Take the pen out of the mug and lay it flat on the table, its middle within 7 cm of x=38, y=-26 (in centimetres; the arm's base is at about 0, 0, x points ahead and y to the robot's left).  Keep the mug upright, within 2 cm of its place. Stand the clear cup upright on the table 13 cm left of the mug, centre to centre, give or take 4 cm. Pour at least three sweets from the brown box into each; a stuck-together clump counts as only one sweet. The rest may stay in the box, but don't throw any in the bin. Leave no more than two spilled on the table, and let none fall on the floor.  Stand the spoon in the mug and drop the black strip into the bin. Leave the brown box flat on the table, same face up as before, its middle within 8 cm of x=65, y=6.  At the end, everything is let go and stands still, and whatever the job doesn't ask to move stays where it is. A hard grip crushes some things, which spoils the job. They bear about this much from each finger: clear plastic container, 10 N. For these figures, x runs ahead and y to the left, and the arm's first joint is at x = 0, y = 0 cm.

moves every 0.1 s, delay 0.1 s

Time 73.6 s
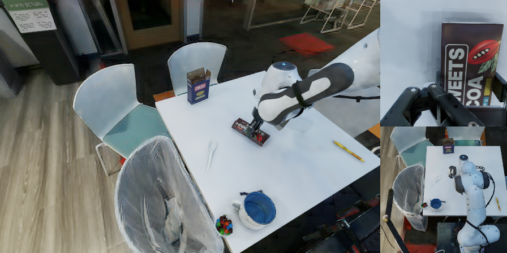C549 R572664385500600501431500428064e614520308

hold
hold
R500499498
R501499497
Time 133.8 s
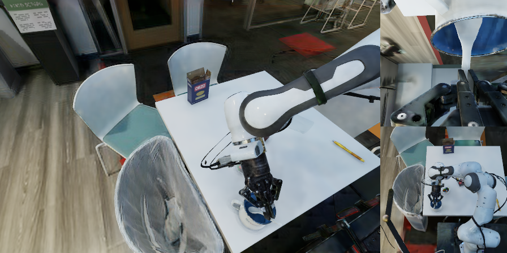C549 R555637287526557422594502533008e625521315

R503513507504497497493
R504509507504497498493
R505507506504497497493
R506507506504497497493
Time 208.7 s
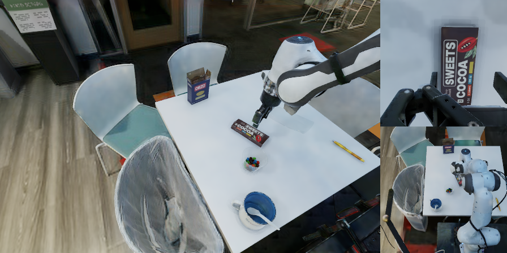C549 R573643383500600500431500428074e628506306

hold
hold
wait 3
R500505499500500500507
R500510499500500500507
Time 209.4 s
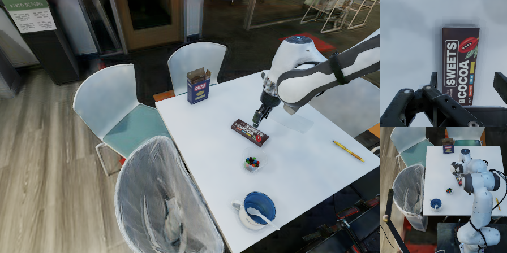C549 R574643383500600500431500428075e627507306

R499524499500500500506
R498536500
R497543502
R496546504
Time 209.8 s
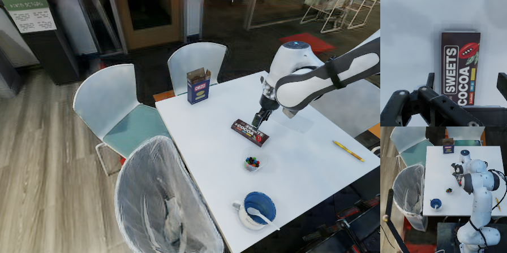C549 R574648382502600498431500428081e626509307

R495542506
R495537507
R495527507
R495520507
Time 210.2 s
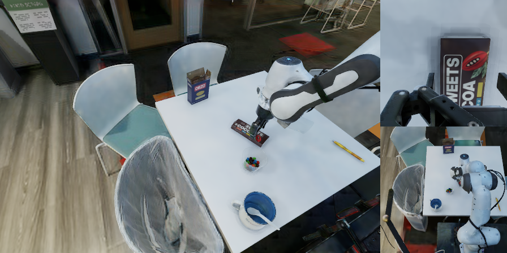C549 R575661381502600498431500428081e624516311

R495511506
R495506506
R495503505
R496502505
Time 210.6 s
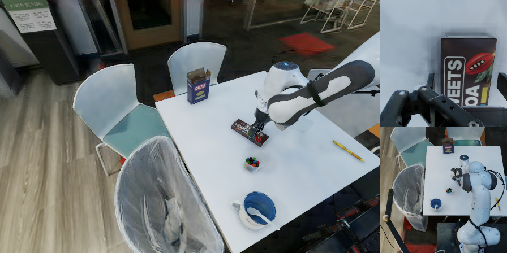C549 R574663382502600498431500428081e623519312

R497502504
R497502504
R498502503
R498502501
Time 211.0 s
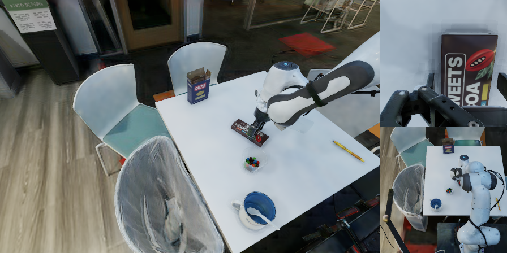C549 R573663383501600499431500428081e623519313

hold
hold
hold
hold
